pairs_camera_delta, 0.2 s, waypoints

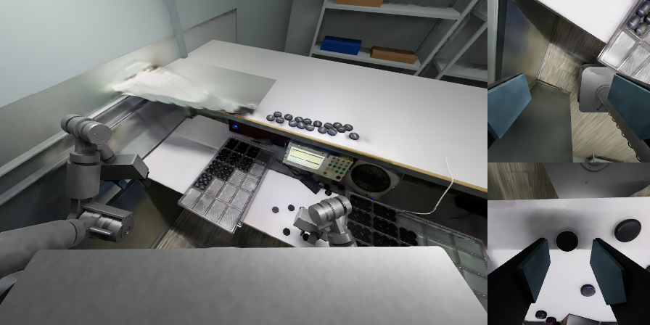R 261 289 668, -1 62 79, -90 -35 27, 42. L -413 83 631, 1 62 78, 100 -2 1, 82. Base. Camera 753, 0 -62 -79

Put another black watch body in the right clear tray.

R: position x=+4 y=+7 z=+8 rotation rx=-0.1 ry=+0.4 rz=-0.5 grip=+1 | L: position x=+0 y=+0 z=+0 | base forward=+0 left=+0 turn_left=+0.0
